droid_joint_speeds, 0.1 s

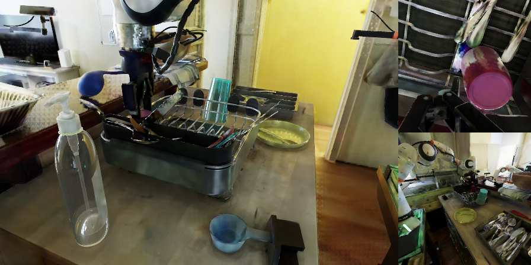R joints 21 44 -16 -68 10 111 -10, 740 127 135, -1 -3 -100, -26 97 -3, 73. Camera 386 601 373, 35 -83 -44, -92 -40 3

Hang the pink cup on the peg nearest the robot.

[-0.01, 0.02, 0.01, -0.02, 0.00, 0.05, 0.00, 0.15]
